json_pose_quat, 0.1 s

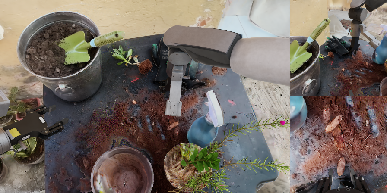R 500 -154 37, 0 0 -100, 42 91 0, 37. L 451 203 203, 40 -78 -48, -89 -45 0, 48. Camera 123 54 860, 43 -13 -89, -28 -96 0
{"right": {"position": [0.500, -0.154, 0.037], "rotation": [0.000, -0.216, -0.976, 0.002], "gripper": 0.037}, "left": {"position": [0.451, 0.203, 0.203], "rotation": [0.266, 0.734, -0.449, 0.435], "gripper": 0.048}}

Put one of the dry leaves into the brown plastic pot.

{"right": {"rotation": [0.000, -0.216, -0.976, 0.001]}, "left": {"position": [0.454, 0.206, 0.205], "rotation": [0.265, 0.735, -0.446, 0.438]}}
